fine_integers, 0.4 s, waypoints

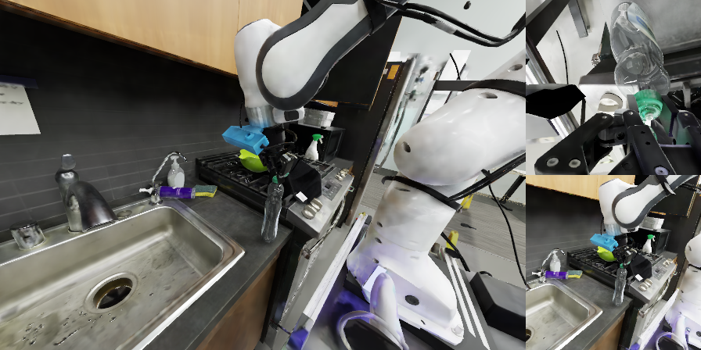R 308 49 193, -11 -36 -93, 97 -24 -3, 27. Camera 73 444 382, 55 -74 -38, -77 -63 13
30831,4942,19263,22676,17915,-4645,2684

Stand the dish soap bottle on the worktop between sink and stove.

31355,5008,18797,22739,17547,-4402,695
